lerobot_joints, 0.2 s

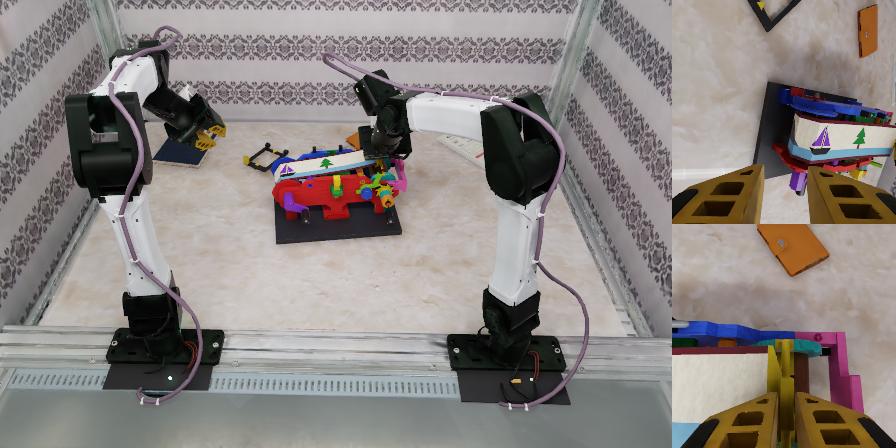R joints 35 100 80 -34 18 20, 402 -88 153, 63 5 -77, 14 -99 5, 7. L joints 7 96 87 -61 35 -22, 379 255 198, 35 -52 -78, 28 -73 62, 20. Camera -534 -14 820, 73 2 -69, 2 -100 0
{"right_j1.pos": 35.2, "right_j2.pos": 100.4, "right_j3.pos": 79.6, "right_j4.pos": -33.5, "right_j5.pos": 18.3, "right_j6.pos": 19.8, "right_grip.pos": 8, "left_j1.pos": 6.7, "left_j2.pos": 95.9, "left_j3.pos": 87.3, "left_j4.pos": -61.3, "left_j5.pos": 35.1, "left_j6.pos": -22.4, "left_grip.pos": 21}

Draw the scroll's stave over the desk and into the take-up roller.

{"right_j1.pos": 34.7, "right_j2.pos": 100.4, "right_j3.pos": 79.7, "right_j4.pos": -34.5, "right_j5.pos": 18.5, "right_j6.pos": 18.4, "right_grip.pos": 0, "left_j1.pos": 6.7, "left_j2.pos": 95.9, "left_j3.pos": 87.3, "left_j4.pos": -61.3, "left_j5.pos": 35.1, "left_j6.pos": -22.4, "left_grip.pos": 21}
